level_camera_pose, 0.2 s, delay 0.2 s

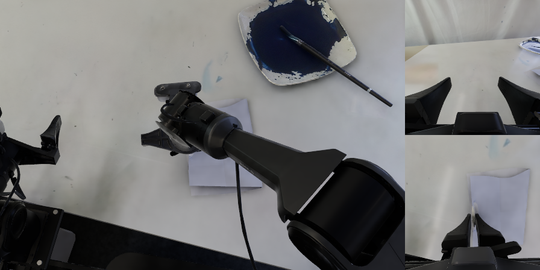R -29 679 248, -1 98 19, 100 -1 9, 8. L -309 574 254, 10 40 91, 98 9 -15, 100. Camera 723, 0 93 36, 100 0 0
R493670312499598519600499509008 L423644314510540591598509485100

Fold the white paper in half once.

R492673312498598519600500509000
